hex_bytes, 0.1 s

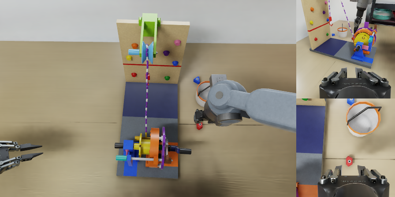R 197 840 322, 0 99 17, 100 0 -1, 39. L -330 735 192, 84 46 30, 34 -3 -94, 21. Camera 913, 0 90 45, 100 0 0

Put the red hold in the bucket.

8387FD87C7F587584A9F4800800800800800800CED
